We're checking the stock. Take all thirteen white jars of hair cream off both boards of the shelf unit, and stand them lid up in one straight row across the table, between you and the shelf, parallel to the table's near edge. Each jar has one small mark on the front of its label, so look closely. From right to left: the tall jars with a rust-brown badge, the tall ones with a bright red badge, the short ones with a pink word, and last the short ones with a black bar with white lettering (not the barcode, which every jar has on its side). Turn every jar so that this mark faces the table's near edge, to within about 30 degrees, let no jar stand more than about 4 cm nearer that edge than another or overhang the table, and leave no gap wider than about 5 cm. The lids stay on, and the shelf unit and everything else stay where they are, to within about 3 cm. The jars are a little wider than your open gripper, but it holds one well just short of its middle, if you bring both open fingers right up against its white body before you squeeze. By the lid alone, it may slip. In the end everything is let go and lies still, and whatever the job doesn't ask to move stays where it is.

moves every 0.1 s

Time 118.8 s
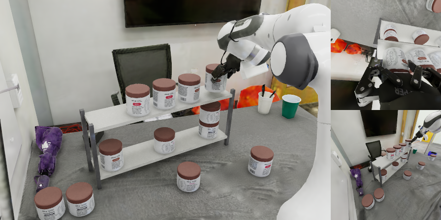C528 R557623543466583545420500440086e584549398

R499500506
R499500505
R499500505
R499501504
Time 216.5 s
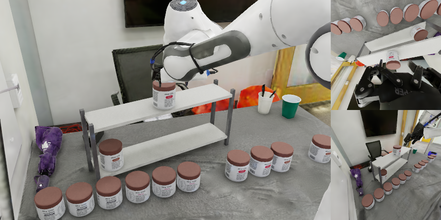C528 R507605489495586550401502488088e579532360

R498498500
R499499499
hold
hold
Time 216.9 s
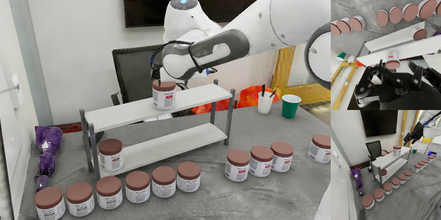C528 R507605489495587550401501488088e579532361

R496502512
R493504523
R491505531
R492505528
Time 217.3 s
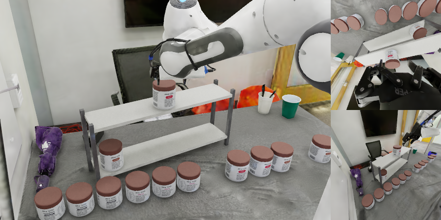C528 R506606493494587549401500488088e576533363

R492505527
R493503524
R494501523
R495501521
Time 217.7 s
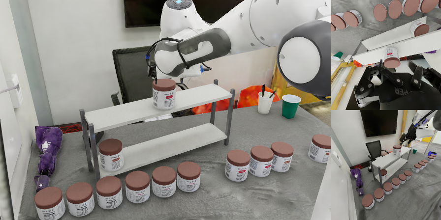C528 R503607499494587549401500488088e571535367

R496501519
R497501517
R497500516
R497500515
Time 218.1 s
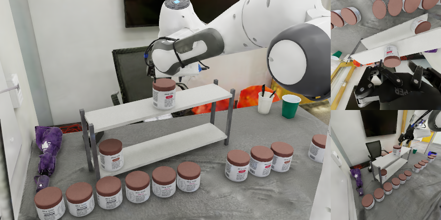C528 R502608502494587549401500488088e569536370

R498500514
R499500511
R499499508
R500499506
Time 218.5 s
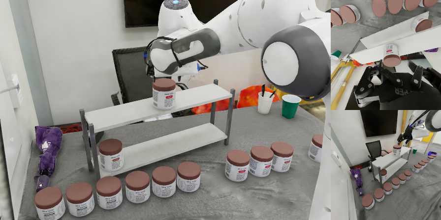C528 R502608505494587549401500488088e567537371

R500498504
R501498503
R501499503
R501499503
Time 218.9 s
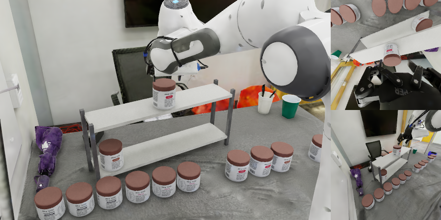C528 R502608505494587549401500488088e567537372

hold
hold
R498500499
R498500499
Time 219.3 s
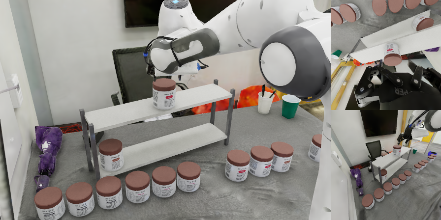C528 R502608506494587550401500488088e567537372

R498500499
hold
hold
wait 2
R499515503500500500492
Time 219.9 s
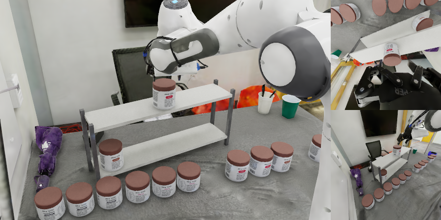C528 R502608506494587550401501488088e566538372

R498529507500500500492
R498539510500500500494
R498546512500500500506
R499549513500500501506
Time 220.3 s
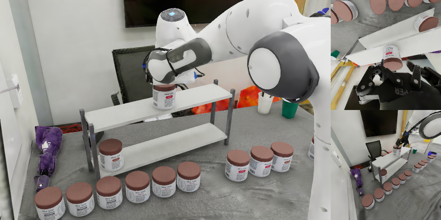C528 R500618509495586550401501488083e562540376

R500545513500500501506
R501536518
R500527522
R499515524
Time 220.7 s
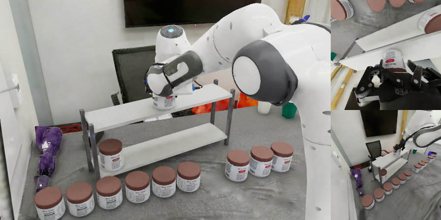C528 R500629514495586550401501489086e558544381

R498506525
R497501518
R497500511
R498500506
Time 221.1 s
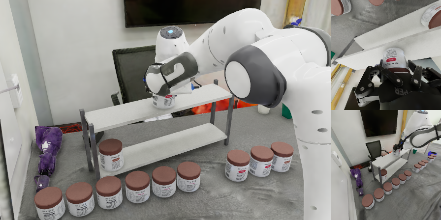C528 R500630519495586551401501488086e556547384

R498501503
hold
hold
R500501499499500500460
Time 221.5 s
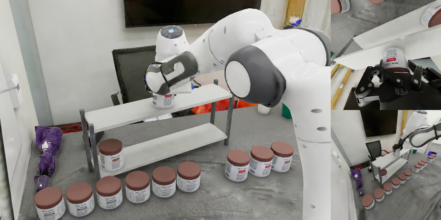C528 R499630520494586551401500488087e556547385

R501500498499500500460
R501500498499500500460
hold
R502492492
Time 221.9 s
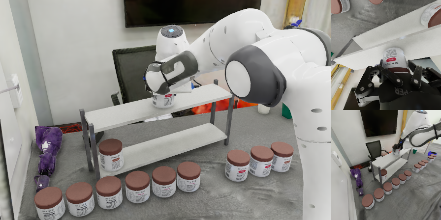C528 R499630520494586550401500488086e556547385

R503484486
R505476481
R506469476
R505470478
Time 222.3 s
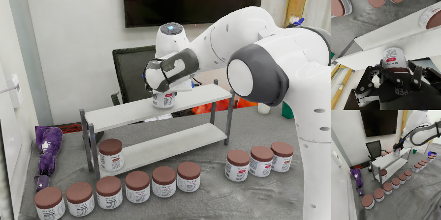C528 R499628517494587548401500488086e557546384

R505474482
R506480485
R506484488
R506486490
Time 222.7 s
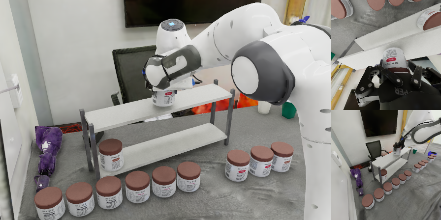C528 R499626515494588548401500488086e558545382

R505485491
R505485492
R504487495
R503492498
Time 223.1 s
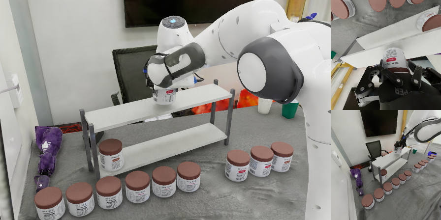C528 R501622513494587549401500487086e560543380

R501498500
R500502502
R498503504
R498502504
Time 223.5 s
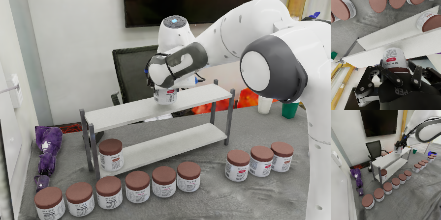C528 R501622512494587549401500488086e561542379

R498500505
R498500505
R498501504
R498501504
R498501504
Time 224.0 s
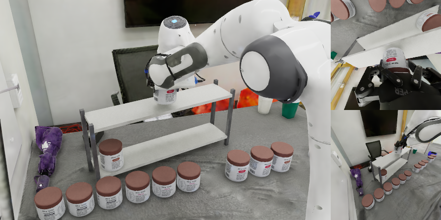C528 R501622512494587550401500488086e561542379

R499501504
R499500504
R499499503
R499498503
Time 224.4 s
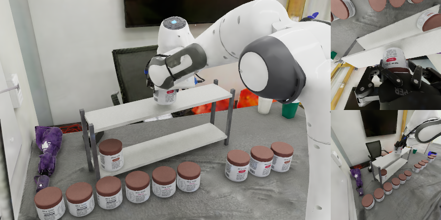C528 R501623513494587550401500488086e560542379

R499498502
hold
hold
hold
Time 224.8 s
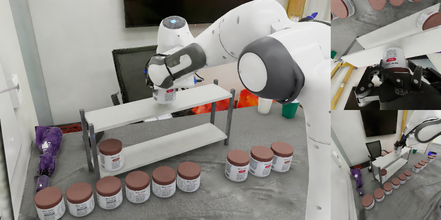C528 R500622514494586550401500487086e560542379

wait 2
R505501485
R509501470
R513501459
R518503448
